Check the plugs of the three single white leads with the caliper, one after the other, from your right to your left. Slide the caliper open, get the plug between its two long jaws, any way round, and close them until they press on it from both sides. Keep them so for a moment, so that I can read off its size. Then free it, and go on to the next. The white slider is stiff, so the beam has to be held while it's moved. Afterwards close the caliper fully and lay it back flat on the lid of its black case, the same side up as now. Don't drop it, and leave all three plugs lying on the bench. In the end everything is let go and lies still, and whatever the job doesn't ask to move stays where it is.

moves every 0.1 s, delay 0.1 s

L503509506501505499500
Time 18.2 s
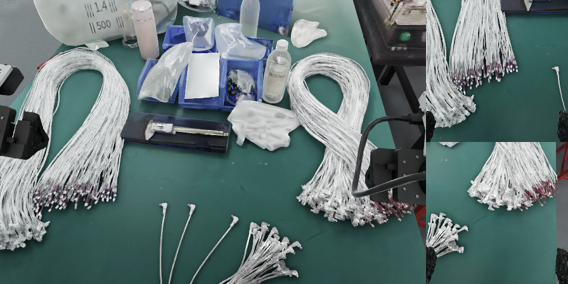C552 R574600308509587548599496488094 L424601329506587549599501485094

L506518512501510498500
L511527520503516497500
L514527527506520496500
L514521527507519496500
L515520531508521495493
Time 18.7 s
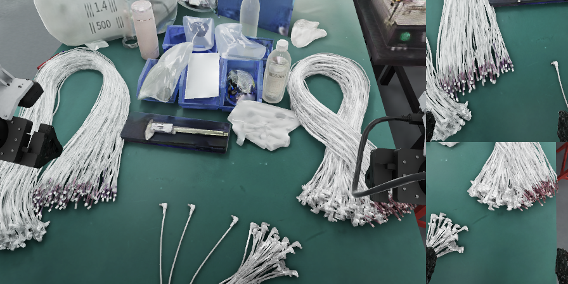C552 R574600308509587548599496488094 L426611333514588545596498474094

L516522533508522495493
L515521530507521495500
L516523530507522495500
L517522532508523494500
L516520528507521494500
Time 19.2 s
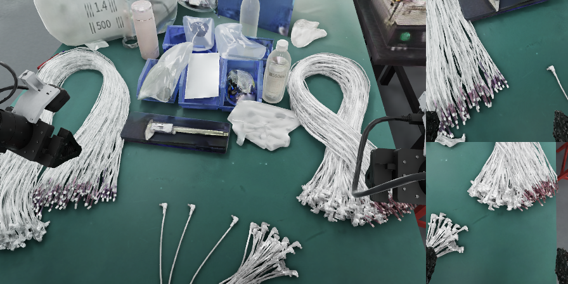C552 R574600308509587548599496488094 L431623344530585543587495451088

L517522529507522494494
L518522530507523494494
L517520527507521494500
L518521528507521494500
L519519530508522493500
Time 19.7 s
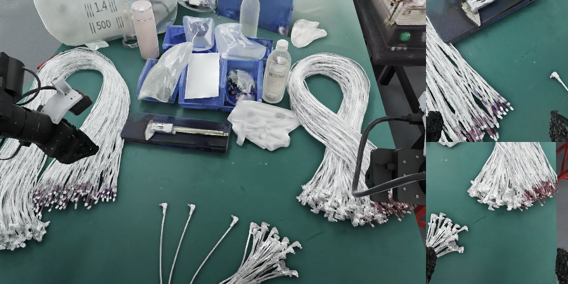C552 R574600308509587548599496488094 L436634354543582537573492432082

L519515528507521493500
L520514532508522493495
L521510534509523493495
L520507531509521493500
L523510530507523493500
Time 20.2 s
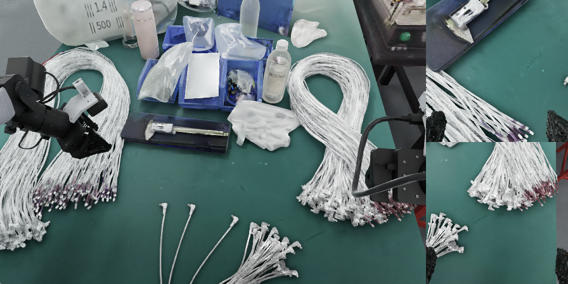C552 R574600308509587548599496488094 L440644364554579530558491419078

L525512529506524492500
L523510525505522492500
L524513521502522492494
L525513519500523492494
L524510517500521492500
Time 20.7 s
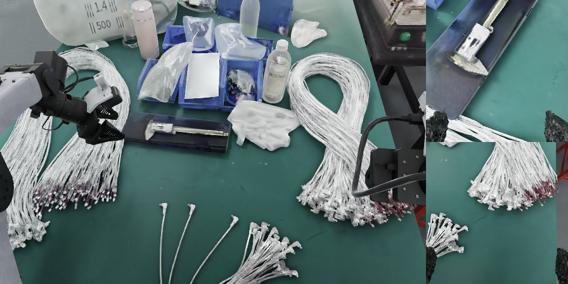C552 R574600308509587548599496488094 L446651381564574522535498406072

L525512514498521492500
L524511507496520492500
L523509508496519492500
L520510495495514492500
L516508481491510493500
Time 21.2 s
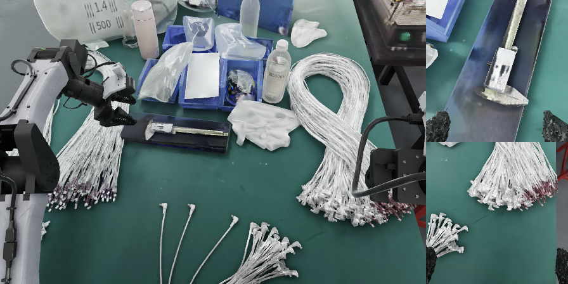C552 R574600308509587548599496488094 L452654395569571516516508402072

L511505472487506494500
L509498479491504494500
L509498485493503494500
L508501487494503494500
L508502488494502495500
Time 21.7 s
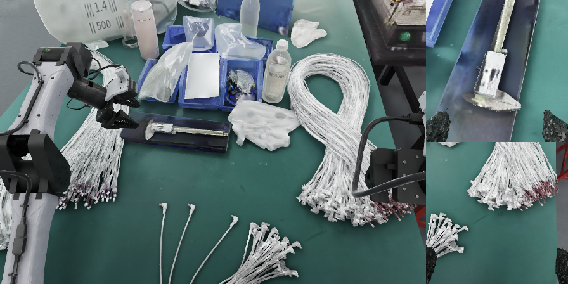C552 R574600308509587548599496488094 L454655392571570510511503401072

L507503490494502496500
L505502492495501497500
L503500495497501498500
L501499497
hold
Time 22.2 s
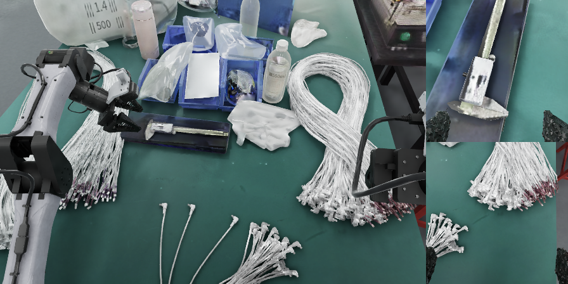C552 R574600308509587548599496488094 L456656389574567505509497400072

hold
hold
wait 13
L506504504501501500492
L512507506502501500492
L511507506
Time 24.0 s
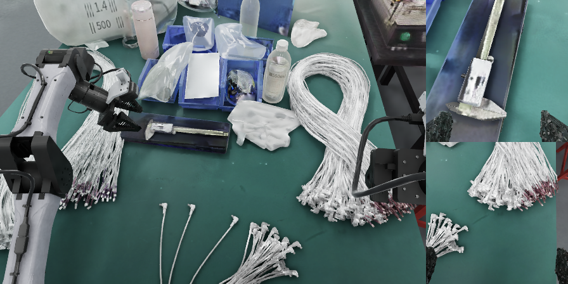C552 R574600308509587548599496488094 L456656389574567505509497400064

L510504505
L505501504
L502499504
L501498504
L500498504
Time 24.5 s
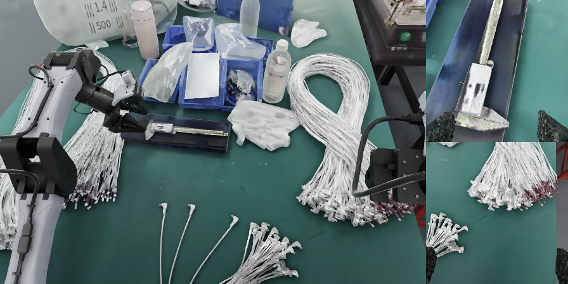C552 R574600308509587548599496488094 L459658389574567504507498400064

L500499503
L500499502
hold
hold
hold
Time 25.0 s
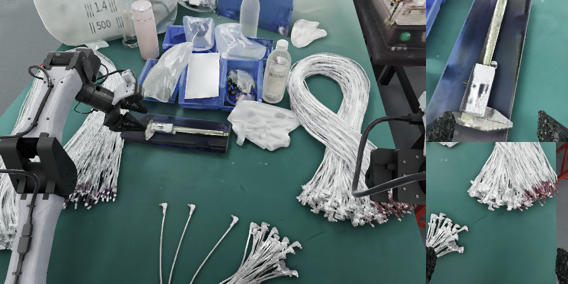C552 R574600308509587548599496488094 L459658390574567505508499400064

hold
hold
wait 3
L500500499500501500460
L500500499500501500460
L500501499500501500460
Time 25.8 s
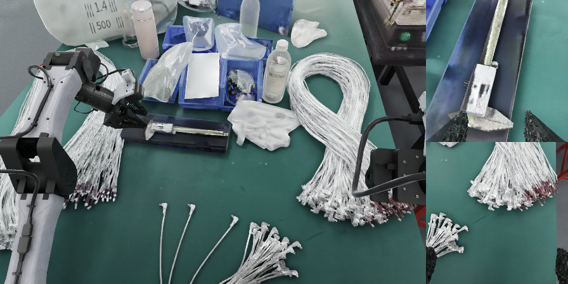C552 R574600308509587548599496488094 L459658390574567505508499400035

L500501499500501500475
L500501499500500500488
hold
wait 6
L506503501501501504528
L512505503503502508528
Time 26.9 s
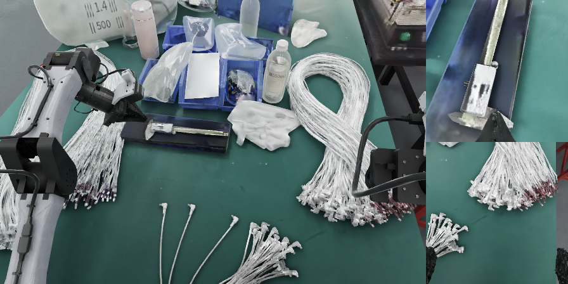C552 R574600308509587548599496488094 L459658390574567505508499400005

L521511506505502514540
L528514510507503519527
L528519513508502522516
L522522515508500522500
L510518516507498517500
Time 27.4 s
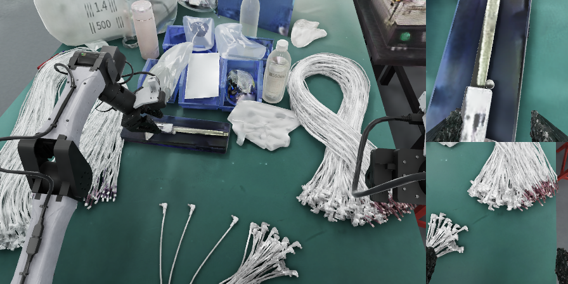C552 R574600308509587548599496488094 L470662390562578504500506400054

L501519515505497513500
L497520514503496509500
L494518512501496507500
L496518509500496505500
L497516508500497503500
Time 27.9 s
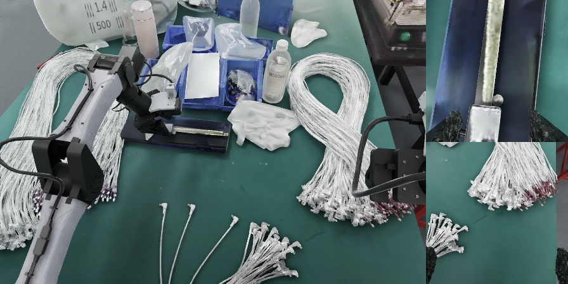C552 R574600308509587548599496488094 L474667392552585508498511401054

L497513504498497502495
L497512501496497502495
L497511497495497502491
L497511495493497502493
L497511494492497502491
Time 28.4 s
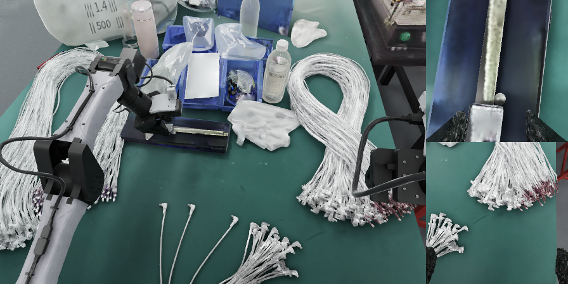C552 R574600308509587548599496488094 L473668393551585509498511401045

L497511492491497502495
L496511491491497502495
L497511491491497502500
L497510492492497502500
L497510494493498501500
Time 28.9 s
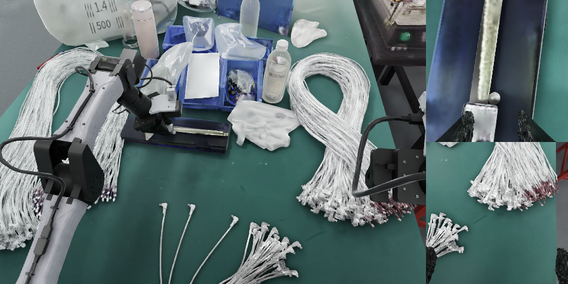C552 R574600308509587548599496488094 L473669391551586507499508400036

L497510495493498501500
L497510495494498501500
L498509495494498501500
L498508496494498501500
L498508496494499501500
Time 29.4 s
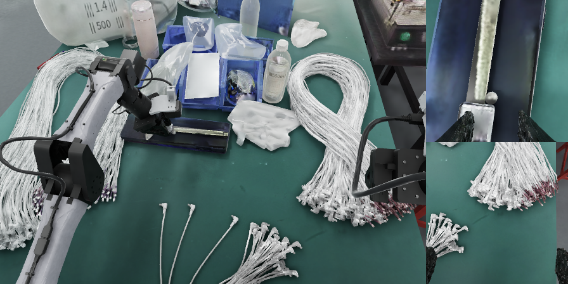C552 R574600308509587548599496488094 L473669391551586506500507400036

L498508496495499501500
L499504496497499501500
L499499496
L499497496
L499496496498500501500
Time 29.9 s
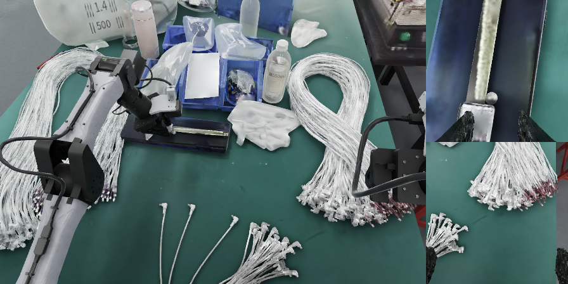C552 R574600308509587548599496488094 L473669391551586506501506400036

L499496496499500501524
L499496496499500501524
L499497498500500501528
L499498501501500502516
L498501501501500502509
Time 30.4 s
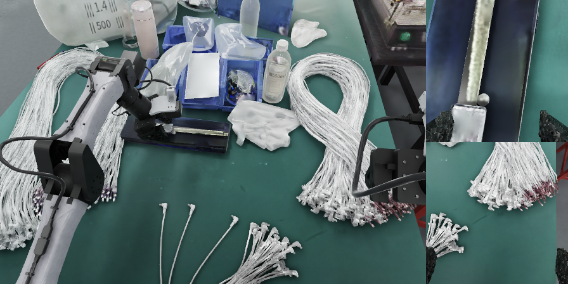C552 R574600308509587548599496488094 L473669389552585503501503400071

L498504502
L498505502
L498507502501500503500
L498509502
L498509502
L498510502
L498510502
L498510502
L498510502
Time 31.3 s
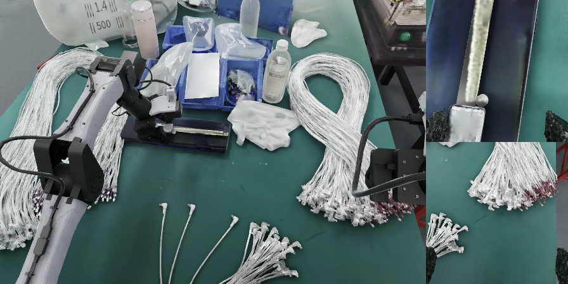C552 R574600308509587548599496488094 L473669389552585503501503400075

L498510502
L498510502
L498510502
L498510502
L498510502
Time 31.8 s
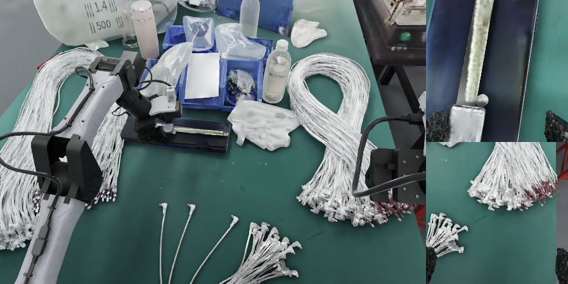C552 R574600308509587548599496488094 L473669389552585503501503400075

L498510502
L498510502
L498510502
L498510502500500503500
L498504502500500503500
L498498502501500503500
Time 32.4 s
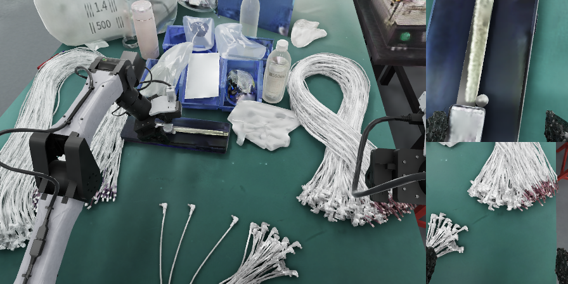C552 R574600308509587548599496488094 L473669389552585504501503400075

L497497502501500503515
L497495501501500503515
L499492503502500502512
L500490506504500501505
L501492507504500501500
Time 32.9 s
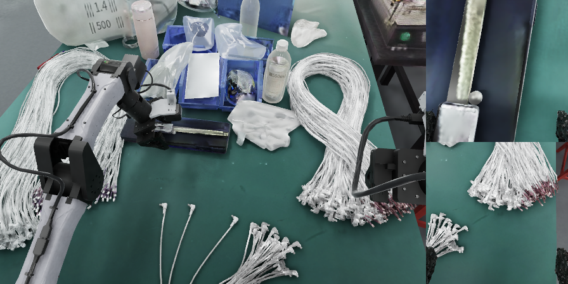C552 R574600308509587548599496488094 L473671388550586501502500400094

L501496507504500501500
L501496507504501501500
L501495507504501500500
L501496507504501500500
L501496507504501500500
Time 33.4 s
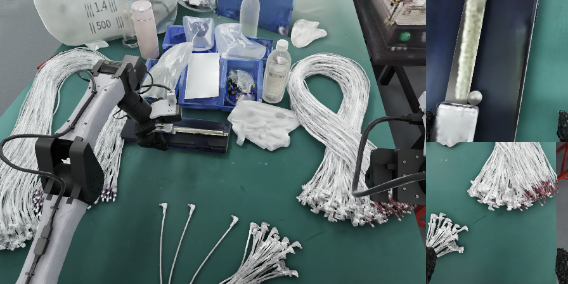C552 R574600308509587548599496488094 L473672388550586501502499400094

L501496507504501500500
L501496507504501500500
L501496507504501500500
L501496506504501500500
L500496505503501500500
L501495505503501500500
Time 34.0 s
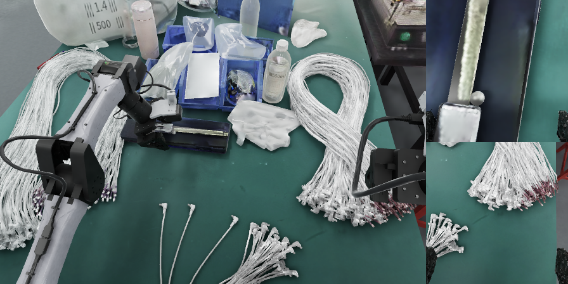C552 R574600308509587548599496488094 L473672389550586501502500400094

L501495504
L500496504
L501496503
L501497503
L501497502
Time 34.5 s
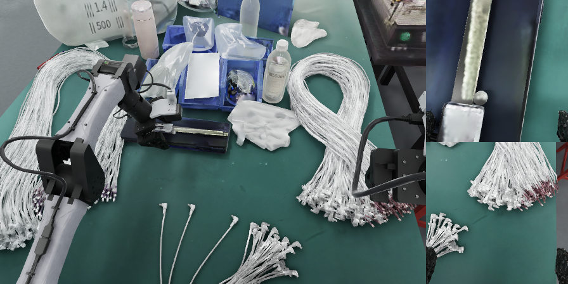C552 R574600308509587548599496488094 L473672389550586502502501400094

L500497502
L500497501
L500498500
L500498500
L500498500
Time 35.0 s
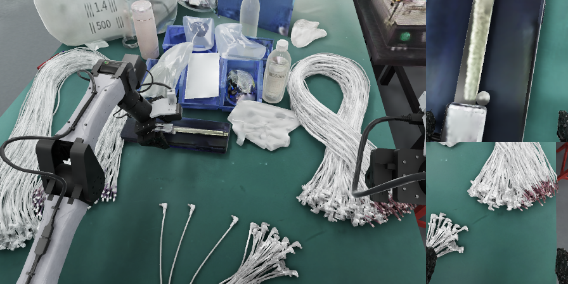C552 R574600308509587548599496488094 L473672390550586503502502400094

L500498500
L500498500
L500498500
L500498500
L500498500
L500498500
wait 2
L500497500500500500484
L500496499500500500484
L500496499500500500477
L500496499500500500485
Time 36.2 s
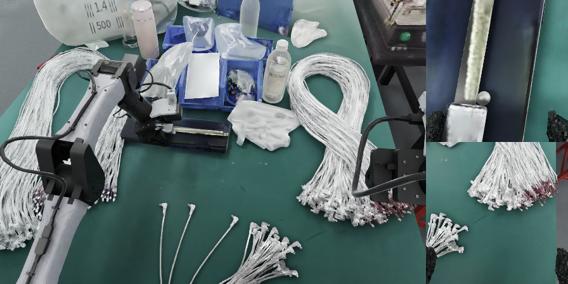C552 R574600308509587548599496488094 L473672390550586504502503400072

L500497498499500500478
L500498496498500501485
L500499496498500501479
L500500495497500501487
L500500495497500501483
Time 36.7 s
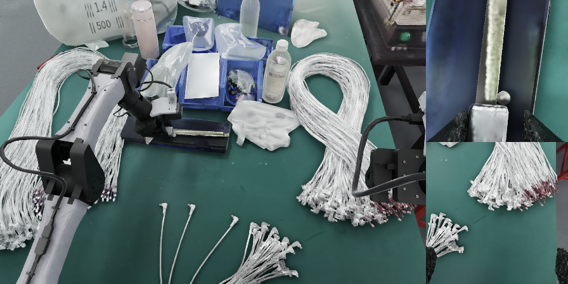C552 R574600308509587548599496488094 L473671391550586505502505400040

L500500495497500501489
L500500495497499500468
L500500496497499500471
L500500495497500500472
L500500496497500500472
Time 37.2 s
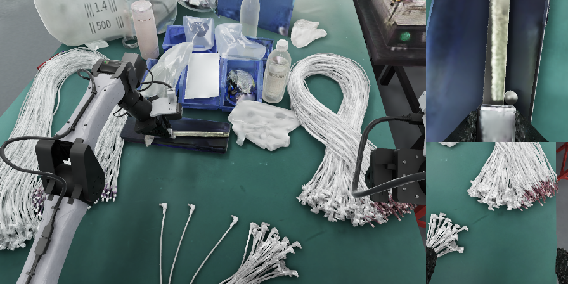C552 R574600308509587548599496488094 L473672391550586505501505400029

L500500496
L500500496
L500500496
L500500498
hold
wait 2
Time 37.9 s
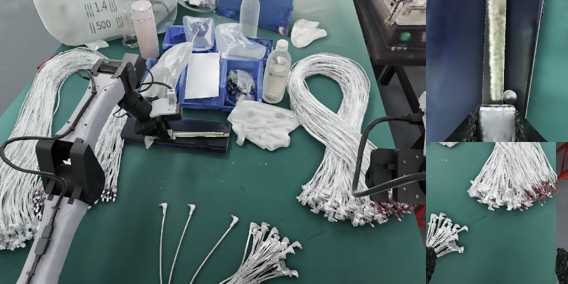C552 R574600308509587548599496488094 L473672390550587503501503400029

hold
R498510503501495500495 L500494498500501499490
R496521507502491499495 L500487495501502499490
R494530511503483499491 L505475489502504498490
R492528515507477498494 L511464485504506497490
R493521518510476497491 L521459483508507496490
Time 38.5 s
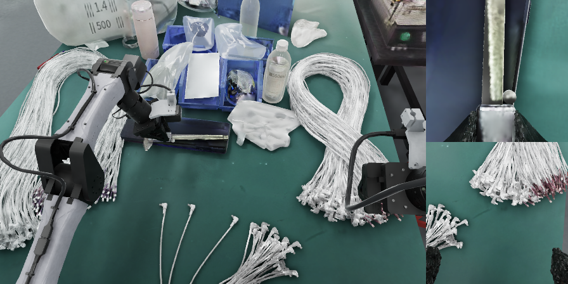C552 R572612309503590544600497499084 L473671384549587496501495400029

R493516518511477497494 L531455485513508494490
R493512518512478497500 L537453493518507492490
R494512517512478497494 L543458508523506490490
R494514515511478498494 L544471507521505490490
R493514515510479498500 L543480502516504491490
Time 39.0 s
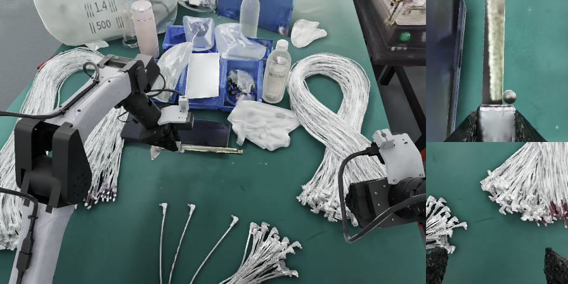C552 R570621312494588548598495521075 L482661370548587491491495401029

R493514515510479498494 L544481501516503490490
R492516515509479498494 L546478502517503489490
R493518514509479499500 L546476502517503489490
R493520515508479499493 L547475503517503488490
R494522515507479500493 L548478503517503488490
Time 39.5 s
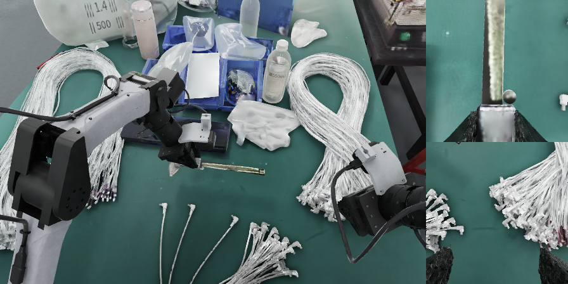C552 R568629315485585551590491542067 L496662358549586489485496401029

R493522515507479500500 L547480501516503488490
R493522514507479500494 L548481501516503488490
R492523513507479500494 L549481501516502488490
R492522512507479500500 L549481501516502488490
R492523512507479500494 L549482502516502488490
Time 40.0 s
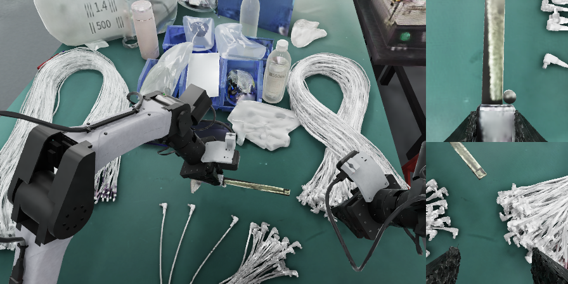C552 R566640319474583549577488563057 L511665345551585488478499402029

R493523511507479500494 L549483502516502487490
R493523511507480500500 L548484504516502487490
R493516508506484501500 L538481511516500488490
R493515507505484502495 L536480515516500487490
R493514506505484502495 L534480516516500487490
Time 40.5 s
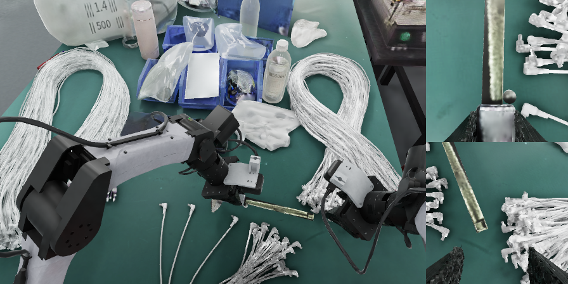C552 R565648322467582546564483575051 L521668336552585487473502404029

R493516505504484502500 L534480516515501487490
R493513505504486502500 L532480517515501487490
R494507504504490502500 L530478518514501487490
R494505504504489503500 L527481518514501487490
R494505503504487503500 L524482520514501487490
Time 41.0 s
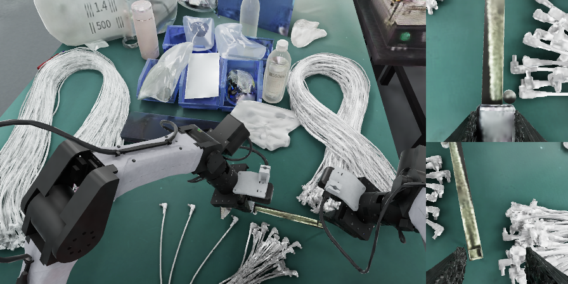C552 R564653323461582543552481583048 L526669333553584488471505405028

R494506503503486503500 L524483520514502487490
R495503504504486503500 L525482520514502487490
R496498505504489503500 L525480521514502487490
R495497503504490503500 L524482520514503487490
R494499501502490504500 L523485520513503487490
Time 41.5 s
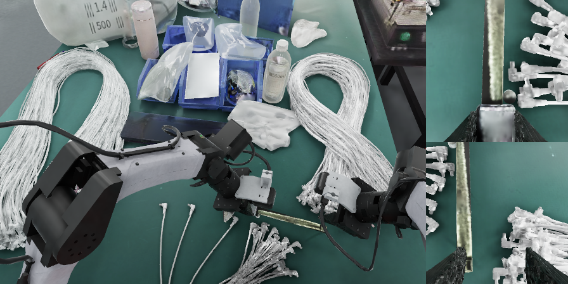C552 R564657325457581540538476589048 L528671331555583489469508405028

R494499500501492504500 L522484521513503488490
R494498500500494505500 L522483521513503488490
R494496498499496505500 L521482521512503488490
R494495498499497506500 L521483521512503488490
R494495497498498506500 L521483521512502488490
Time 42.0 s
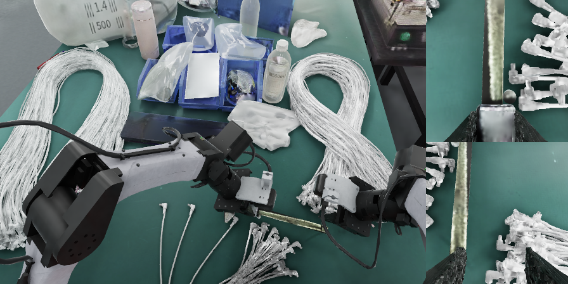C552 R564658326456581539532473591048 L529672331555583490469509405028

R493496496498499506500 L521483521512503489490
R494497496498499505500 L519483519511502489490
R496498496498500504500 L517485517510502491490
R498499497498500503500 L515486515508501492490
L512488512506500493490
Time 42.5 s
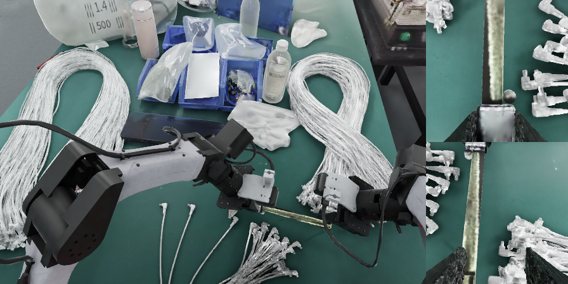C552 R562656325452579538532476592048 L531670334559580493468516407028

L509490509504500495490
L507492506503500496490
L504495504
L502498501
hold
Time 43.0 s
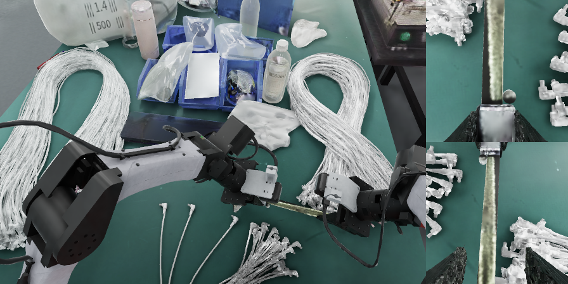C552 R562656325451579537533477592048 L534667336564577497469522408028

hold
hold
R499506501501500499492
R499510501501500499492
R498514502501500499495
R498514501
